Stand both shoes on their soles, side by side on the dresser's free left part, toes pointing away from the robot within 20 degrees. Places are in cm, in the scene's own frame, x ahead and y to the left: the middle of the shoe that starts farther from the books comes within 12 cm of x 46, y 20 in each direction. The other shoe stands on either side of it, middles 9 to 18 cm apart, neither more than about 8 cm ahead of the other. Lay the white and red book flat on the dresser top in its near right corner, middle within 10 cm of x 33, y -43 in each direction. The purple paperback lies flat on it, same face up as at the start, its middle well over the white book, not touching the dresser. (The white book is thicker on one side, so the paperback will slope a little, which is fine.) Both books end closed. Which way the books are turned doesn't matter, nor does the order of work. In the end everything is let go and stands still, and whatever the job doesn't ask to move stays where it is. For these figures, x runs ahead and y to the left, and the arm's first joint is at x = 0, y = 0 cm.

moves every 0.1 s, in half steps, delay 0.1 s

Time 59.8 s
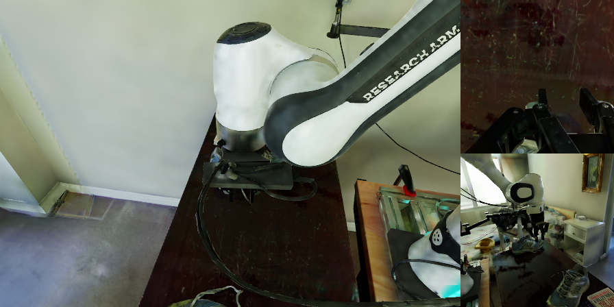C543 R505618345502600504401502512040e602487320

R477506649492624499500
R476508652494624499500
R474510654496624499500
R473512656496622499500
R472522638496608499500
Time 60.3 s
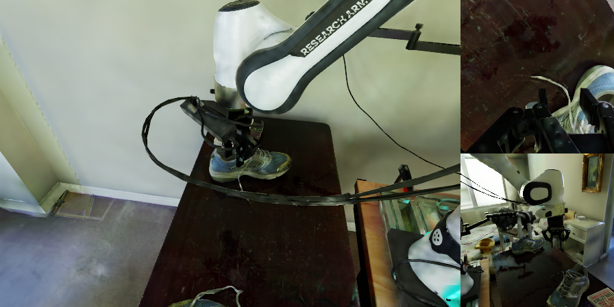C543 R502618375500600501440499580040e595490331

R475530620496594499500
R480542578495564497500
R483548543497540496500
R486534516498520498500
R486518504498510500500
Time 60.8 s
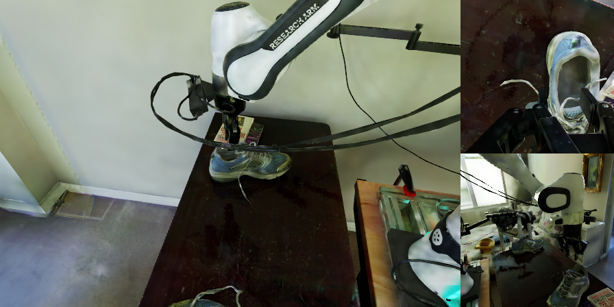C543 R500625394500600501485499599040e587495342

R490504500
R490494500
R492494499
R492494499
R494496499
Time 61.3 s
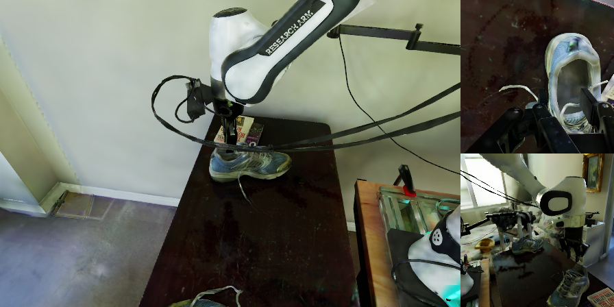C543 R499626394500600500488500599040e586496343

R497498496
R499500496
R499500496
hold
hold
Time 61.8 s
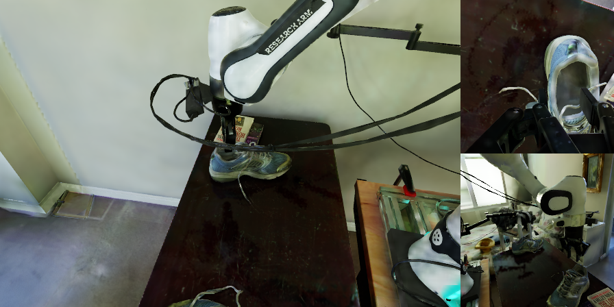C543 R498626394499600501488499599040e586496343

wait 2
R502516500
R502532500498502498500
R502562502498506498500
R501588504500508500500
R495596509502506502500
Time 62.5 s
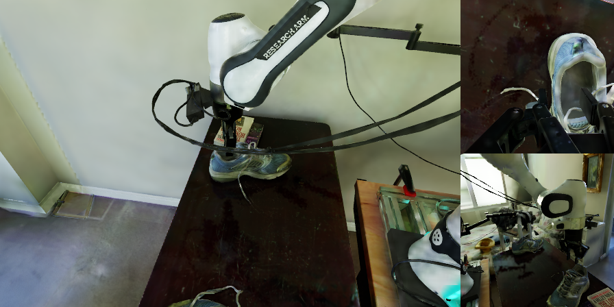C543 R499632393501600498490502599040e583499346

R496594511504504501500
R496576511
R494556511
R492532511507500503460
R492518511507498503460e480508489
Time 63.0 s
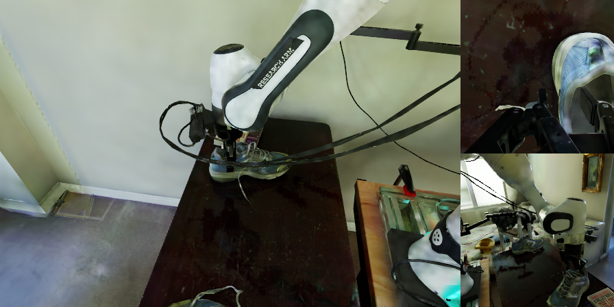C543 R499646393501600497493503600037e578504351

R493506509507498503463e483502484
R493502507507498503474
R490498502503498504484
R490498502503498504485
R490498502503498504486
